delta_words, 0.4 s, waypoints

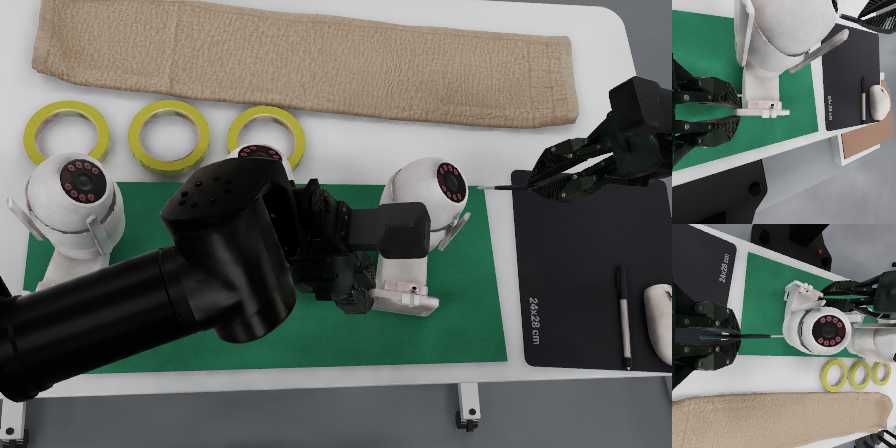R 357 723 342, -49 87 0, -13 -7 99, 7. L 152 796 214, 50 87 -7, -10 -2 -99, 10. Camera 851, 13 93 35, 99 -14 0

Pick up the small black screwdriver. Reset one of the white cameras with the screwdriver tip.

R left 4 up 6 near 10 tipleft 1 close 7 L right 0 tipaway 0 close 10
